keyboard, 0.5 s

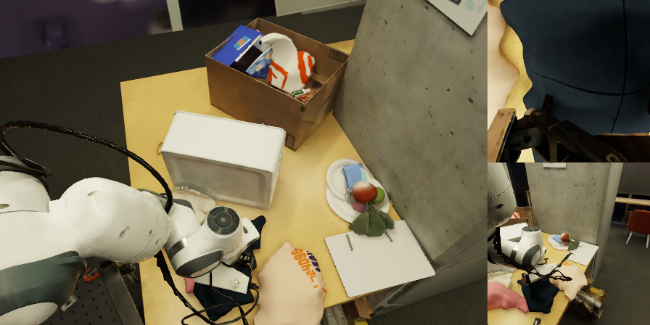R -50 966 351, -1 100 8, -98 -3 19, 88. Camera 1044, 0 79 61, 100 0 0

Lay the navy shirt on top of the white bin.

> a3 r4 s1 x51
